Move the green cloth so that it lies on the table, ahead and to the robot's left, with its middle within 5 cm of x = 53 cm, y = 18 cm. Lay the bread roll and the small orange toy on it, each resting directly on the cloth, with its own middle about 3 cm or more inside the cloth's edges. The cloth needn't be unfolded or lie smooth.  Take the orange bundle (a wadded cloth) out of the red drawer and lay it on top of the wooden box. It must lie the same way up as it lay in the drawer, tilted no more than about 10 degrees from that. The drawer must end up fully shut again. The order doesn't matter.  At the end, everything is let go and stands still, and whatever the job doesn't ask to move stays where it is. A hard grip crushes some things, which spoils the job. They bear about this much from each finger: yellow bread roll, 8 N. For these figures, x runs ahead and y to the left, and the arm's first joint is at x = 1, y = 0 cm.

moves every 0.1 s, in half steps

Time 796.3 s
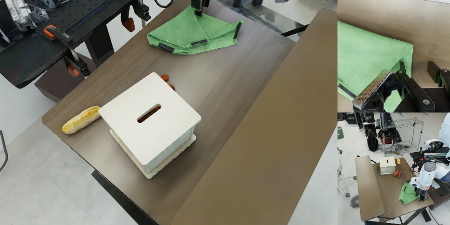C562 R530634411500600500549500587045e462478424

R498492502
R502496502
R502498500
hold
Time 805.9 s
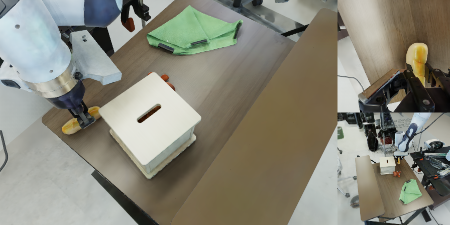C562 R453635318500600501561501421025e440481388

R496500497
hold
hold
R497500504
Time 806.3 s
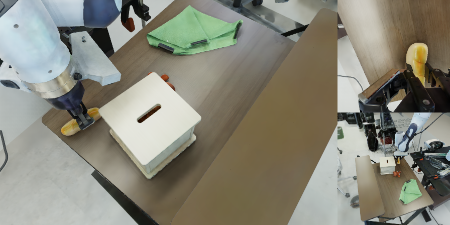C562 R453636317500600500561500421025e439480387

R497500504
R497500504
R499500504
R499476504
R499452504
R499426504
R499402504
R496414510
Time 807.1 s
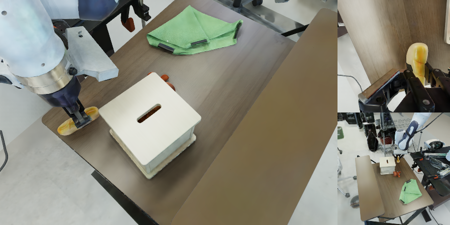C562 R453629315501600498561498421025e438477389

R497436518
R495462521506500503500
R493478521505500505500
R493486519505500505500
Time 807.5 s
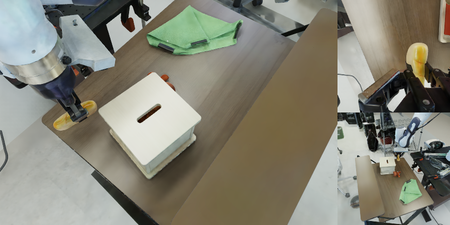C562 R453625316501600499561498421025e437473392

R496486514
R501488508
R502490502
R500494498
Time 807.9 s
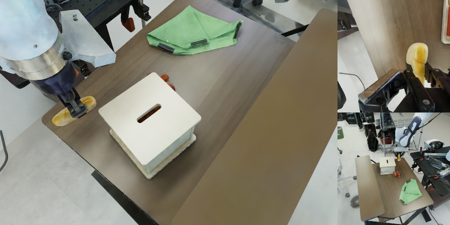C562 R453623318500600500561500421025e437472393

hold
hold
hold
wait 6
R515494519500492500500
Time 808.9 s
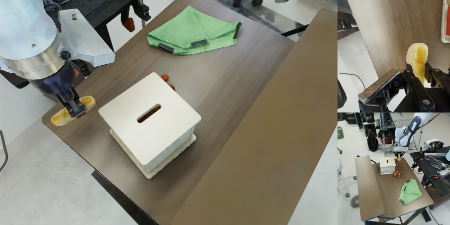C562 R453623318500600500561500421025e437471394

R530486539500486500500
R547478562500480500500
R560470579500474500500
R565464585498472498500
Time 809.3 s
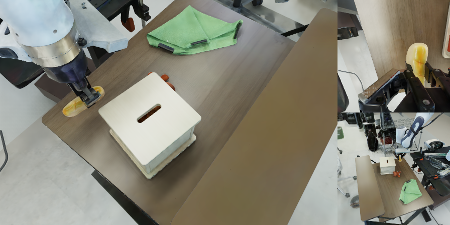C562 R459621325499600502568502427025e439469397

R548468564496480497500
R545470562496480497500
R545474560496478497500
R554476565496476497500
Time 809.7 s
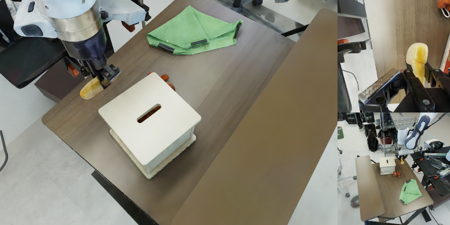C562 R466618335499600503576503435025e439465403

R548480552494480497500
R554482553494480497500
R556484556494480497500
R563486561494478497500
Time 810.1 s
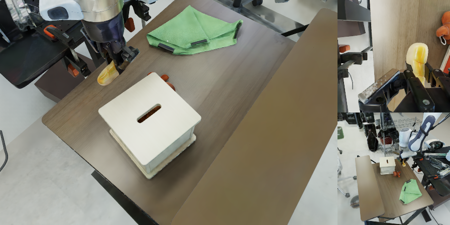C562 R474616344498600503582503443025e440463408

R553488549494482497500
R557490550494482497500
R561492550494480497500
R570494556495478495500
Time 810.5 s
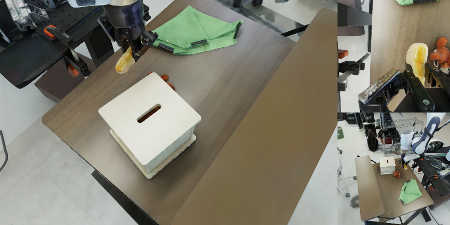C562 R483616352498600502588503452025e442462412

R558496544495484495500
R561498546495484495500
R564500545494482497500
R573504550494480497500
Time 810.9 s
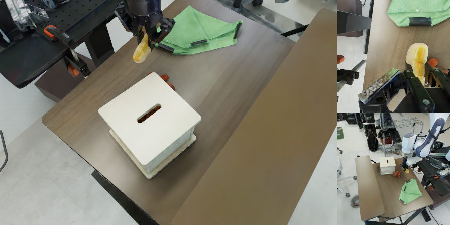C562 R491616360498600502592503461025e444462415

R565504539494484497500
R571506538495482495500
R575510536497482495500
R583516540496480497500
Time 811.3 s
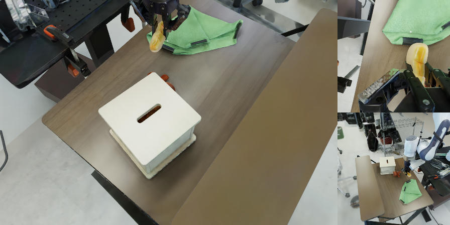C562 R500616368499600502595502470025e446463419

R570518529496484497500
R574520534496482499500
R577522539496480499500
R586522544496478499500
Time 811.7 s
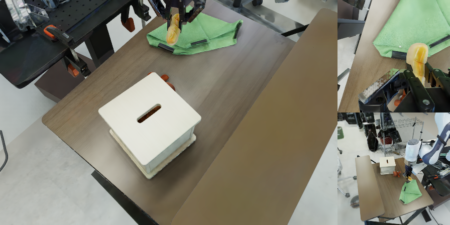C562 R509617375499600501598501479025e449465421

R573520536498484500500
R575522538498484500500
R575522540500482500500
R582522548500480500500
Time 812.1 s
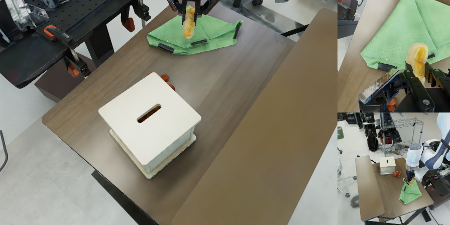C562 R519618382500600500599500488025e453467424

R571520540500484500500
R572524542500482500500
R572526542500480502500
R574528542500478502500
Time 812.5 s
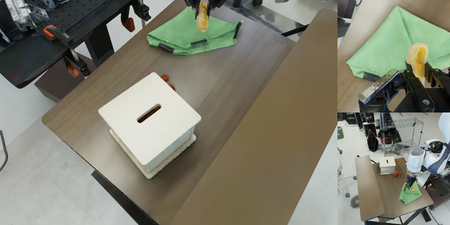C562 R528619389500600500600500498025e456470426

R563526534500482502500
R549538522500488500500
R535546512500492500500
R525550506
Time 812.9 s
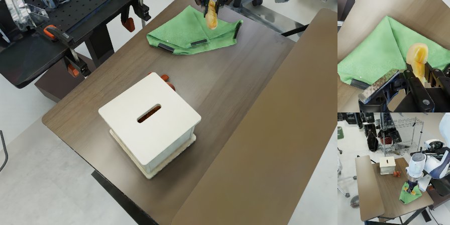C562 R533623393499600500600501503025e460474427

R524548504
R524540504
R524534502
R522532500
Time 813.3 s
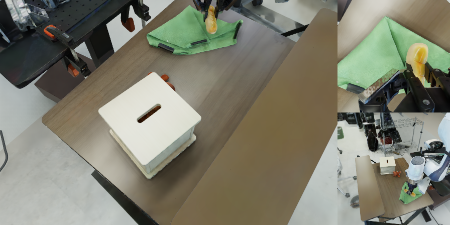C562 R533627394498600500600502504025e462477427

R520532499
R518534499
R518532499
R520528499
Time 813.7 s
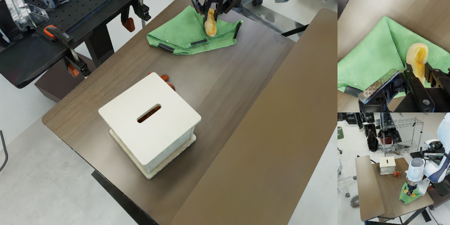C562 R533630394497600500600503504025e463479427

R521522497
R521518497501500494527
R520514499501500494527
R518514499501500494523
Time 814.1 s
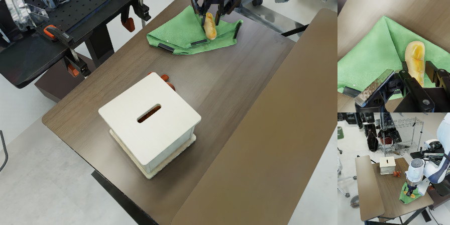C562 R534630394498600500600502505042e464480427

R518514499501500494514
R514514498501500496505
R510512500
R506506499
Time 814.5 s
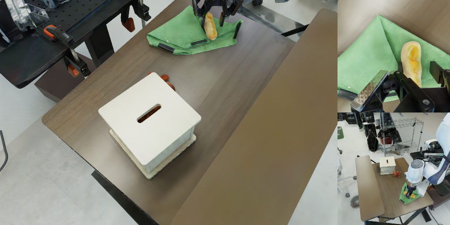C562 R536632394499600500600501504052e465481426

R504502501
hold
R500496500
R498496502
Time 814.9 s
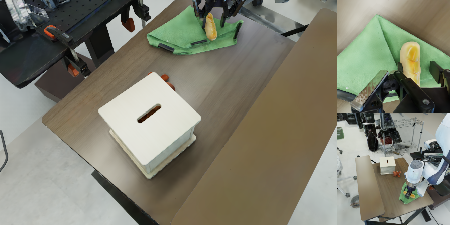C562 R536632394500600500600500504052e465482426

R498496502
R498496502
R498496502
R498496502
R498496502
R498496502
R498496502
R498496502
R498496502
R498496502
R496496501
R496498501
R496498501
R496498501
R496500501
R496500501
R492474499
R490448496
R467426468494494499537
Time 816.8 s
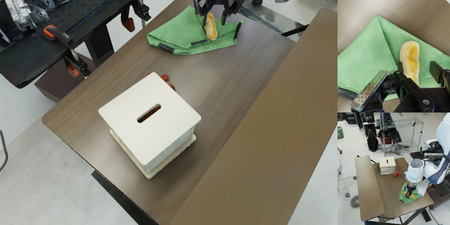C562 R537631394500600500600500504052e464481426

R443412438486490500537
R424430421482486499534
R416452416480486499524
R422472421480486497516
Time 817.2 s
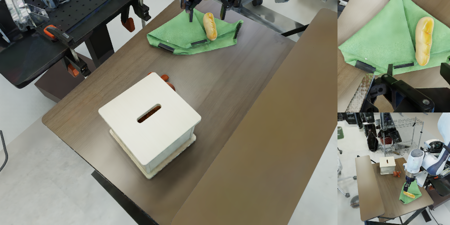C562 R527620383501600494600500509085e457471426

R442488442482488497507
R449492441482486497500
R451490437483486495500
R447486427481484495500
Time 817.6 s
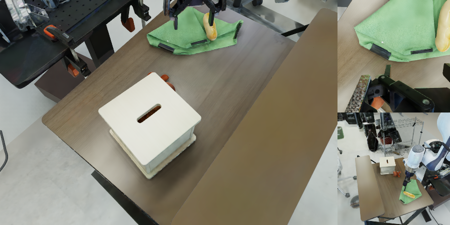C562 R518619375502599488599500515088e455469425

R457486438483488495500
R454484434483488495500
R454484432483486495500
R448482423481484495500
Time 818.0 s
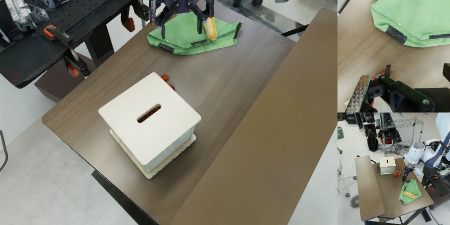C562 R511618365504598481598500519088e453467424

R458484436485486495500
R458486434485486495500
R461488437483484495500
R462488435483484495500
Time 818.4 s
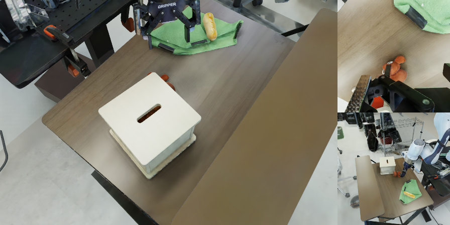C562 R504617358506597475597500524088e452467422

R465492440485486495500
R477494452486488496500
R489502458490490496500
R496508463492492497500
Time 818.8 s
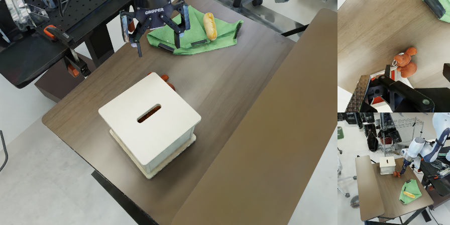C562 R498616351508595470596500528088e451467420

R501514466492492497500
R503518468494494497500
R507522471494494497500
R508524473494494497500
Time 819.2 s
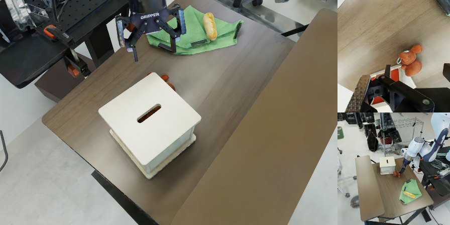C562 R496617349508595470596501528088e451467418

R511524471494494497500
R513522470494494497500
R517518472494494497500
R520514475494494497500
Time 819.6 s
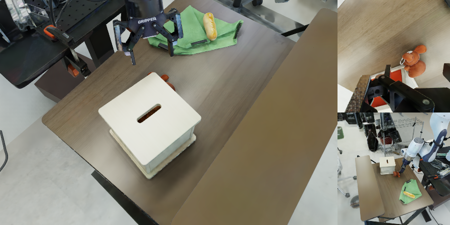C562 R494619347509595469596501528088e452469417

R522512477494494497500
R524510479496494497500
R521510481496494497500
R521510481496494497500
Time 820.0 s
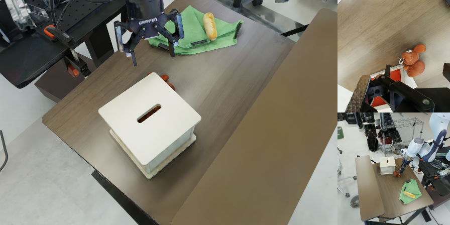C562 R495619347509595469596500530088e452469416

R517510480496496497500
R512508486
R507506493
R504502499
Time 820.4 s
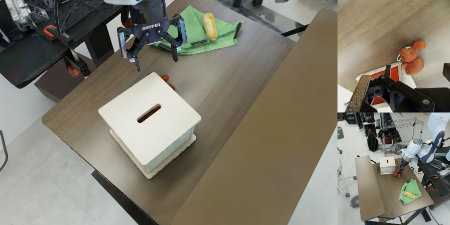C562 R497620345511594468595500531088e453471415

hold
R499496504
R497496504
R497496504
R497496504
R497496504
R497496504
R497496504
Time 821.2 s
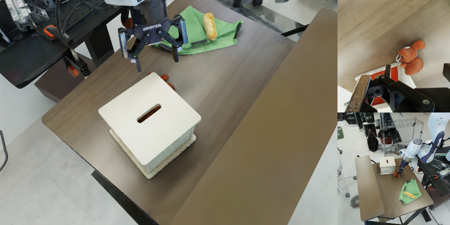C562 R497621344511594468595500531088e454472415

R497496504
R501514496494500499500
R504530488488500498500
R507546483484500497500
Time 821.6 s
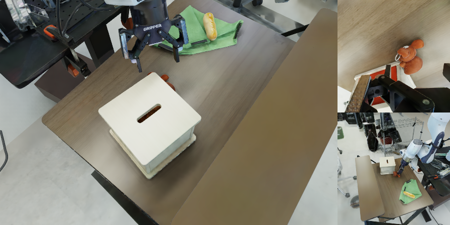C562 R498621344512593466595499531088e455473415

R506560477484500497500
R508564473486500500500
R509560467490500500500
R512552463492500501500
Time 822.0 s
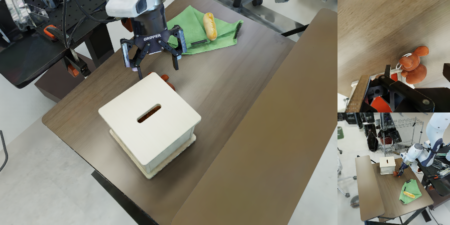C562 R498629343513592463595499532088e460480415

R514548464494502501500
R511536467494502501500
R508526473
R507518481496502499460
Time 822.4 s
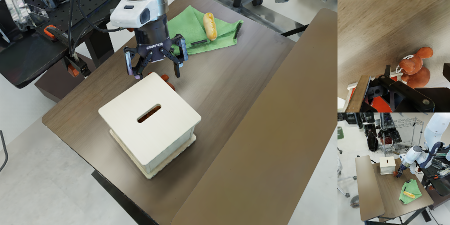C562 R499632341513591461595500532087e462485414

R505512485496502499460
R505510485496502499460
R502510488498500500460
R501508492498498502460
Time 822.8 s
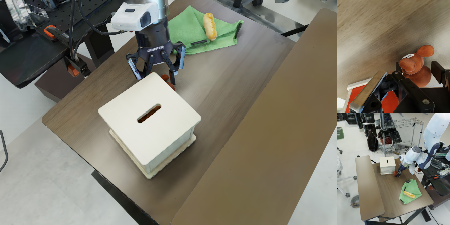C562 R499633339513591460595500530052e463486414

R501504496500498502460
R500502498500498502460
R500498500500498502462
R500498502500498500471
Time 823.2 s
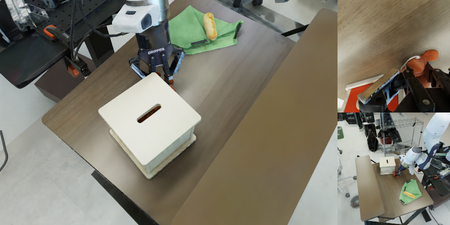C562 R500634339513591460595500531026e464487414

R498498502500500500474
R498498502500500500474
R498498502500500500474
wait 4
R496474514
R492452525
R488426537
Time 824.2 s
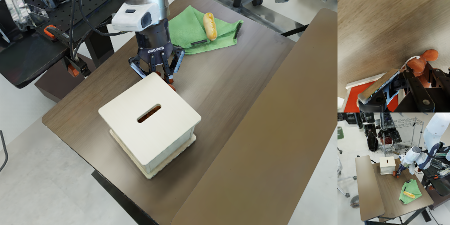C562 R500632339513590460595500531026e463486415

R484404546
R483418540
R482442534
R480468523503502505490
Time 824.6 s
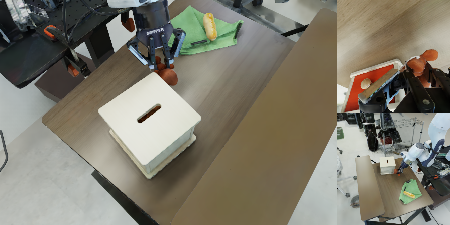C562 R500623343515590459595499532026e460478419

R481484515503502505490
R484490510503502505490
R491490509
R497492506
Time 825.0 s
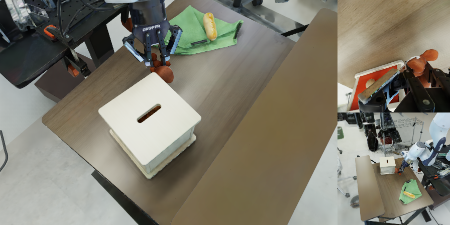C562 R498622344514590459595500531026e460476420

R502492502
R502496500
hold
hold
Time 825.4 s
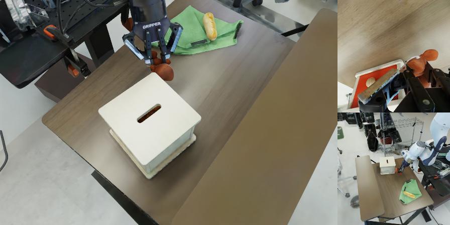C562 R498621345513591460595500531026e459475421

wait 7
R509502520
R518502539
R528500567
R533498586
R530498588
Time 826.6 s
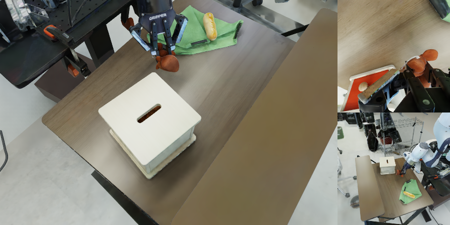C562 R501621351514591460594500533026e460475426

R530496592
R526496589
R525494583
R527494585500506500490
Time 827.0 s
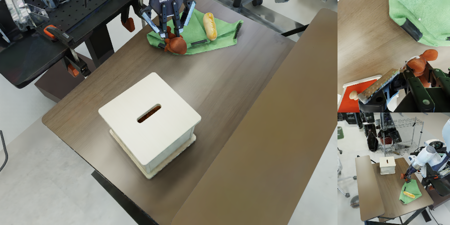C562 R507621367514591460594501534026e462474439

R528494588500506500490
R527494583500506500490
R527500583500506498490
R524504575498506498490
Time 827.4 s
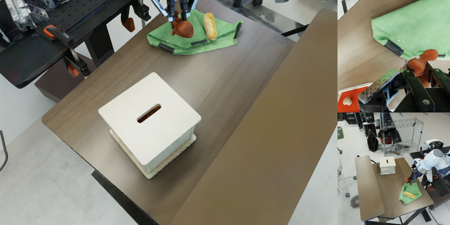C562 R511620380513591461594501534026e461474450

R520508562498506498490
R512508536498506498490
R507520517498506500490
R504530501498506500490
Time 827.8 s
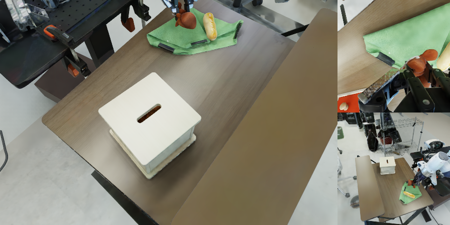C562 R513621387513591461594500534026e460474456

R505534497498506500490
R508536499498506498490
R514534502499506496490
R516532501499504496490
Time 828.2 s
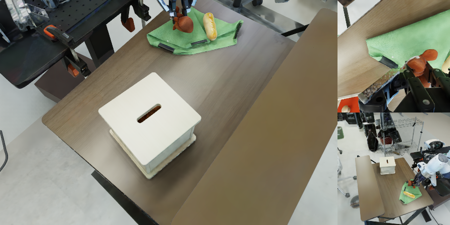C562 R512625387511591460594503533026e462477457

R518530499499504494490
R519530497499504494490
R517532497499504492490
R517526497499504492490
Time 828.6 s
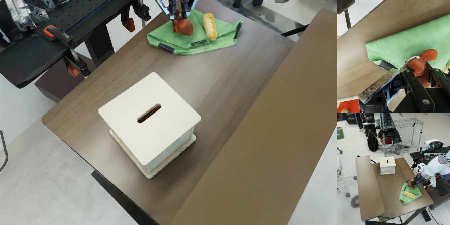C562 R512627388511591460594503533026e464479458

R517522497499504492490
R519516497499504492490
R519512497501504492540
R518510499501504492540
